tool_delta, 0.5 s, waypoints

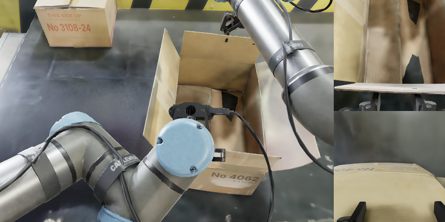R 269 583 734, 1 100 0, 99 -1 -11, 87. L 84 577 297, 18 88 43, 98 -14 -11, 44. Camera 855, 3 80 60, 100 -3 0

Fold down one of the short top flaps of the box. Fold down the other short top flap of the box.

R473499511500500500500 L526500520500500500501
